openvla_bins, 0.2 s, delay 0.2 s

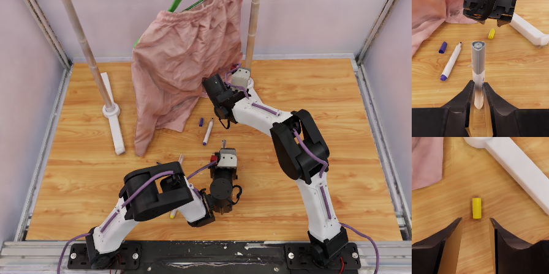R 95 -107 1123, 27 -32 91, 94 28 -18, 34. L 55 47 1014, 6 -87 49, 100 3 -5, 12. Camera 979, -3 -50 -86

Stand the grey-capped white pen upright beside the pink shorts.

128 128 128 128 128 128 101 128 128 128 128 128 128 0
